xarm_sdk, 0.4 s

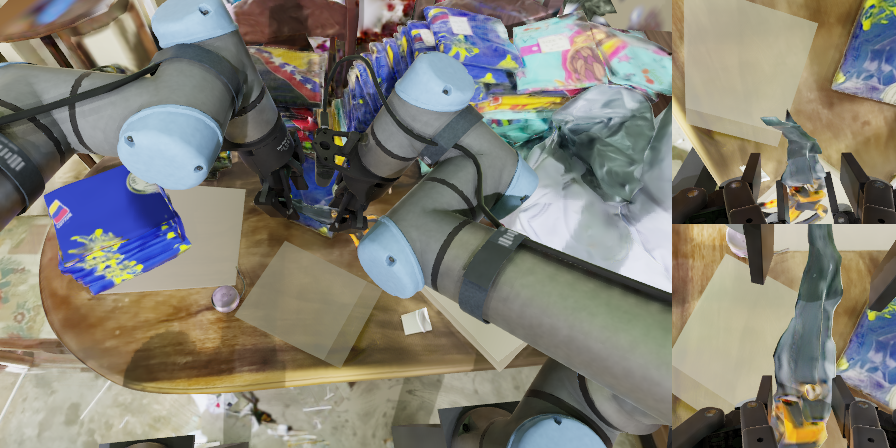R 395 -52 215, 2 34 -94, 100 -5 0, 41. L 406 14 256, -9 -27 -96, 96 -29 -1, 55. Camera 77 -3 766, 48 -8 -87, -9 -100 4
right.set_servo_cartesian([394.6, -51.9, 214.6, -179.9, -20.0, 87.0])
right.set_gripper_position(399)
left.set_servo_cartesian([405.8, 14.1, 256.2, -179.6, 16.6, 73.2])
left.set_gripper_position(535)

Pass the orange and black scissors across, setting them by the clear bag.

right.set_servo_cartesian([394.5, -52.0, 214.4, -179.9, -20.0, 87.1])
right.set_gripper_position(194)
left.set_servo_cartesian([402.5, 5.1, 226.6, -179.6, 16.6, 73.3])
